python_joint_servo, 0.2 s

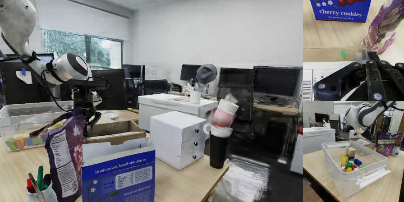R joints 6 26 3 -106 -37 94 -38, 502 -82 128, -43 -67 -61, -87 48 8, 3. Camera 174 -614 377, 78 58 -21, 60 -80 4
arm.servo_j([0.103, 0.449, 0.053, -1.853, -0.644, 1.633, -0.658])
arm.gripper.move(0.003)

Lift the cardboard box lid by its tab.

arm.servo_j([0.104, 0.457, 0.052, -1.838, -0.638, 1.621, -0.658])
arm.gripper.move(0.000)
